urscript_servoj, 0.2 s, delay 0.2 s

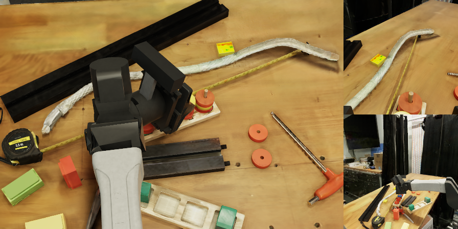R joints 13 137 127 -23 50 27, 621 23 57, 70 -63 -35, -67 -74 -1, 32. Camera 150 -1 777, 52 5 -85, 9 -100 0
servoj([0.2265, 2.3878, 2.2123, -0.4036, 0.8734, 0.4750])
rq_move(144)

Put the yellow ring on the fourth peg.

servoj([0.2257, 2.4156, 2.2263, -0.4127, 0.8737, 0.4722])
rq_move(179)
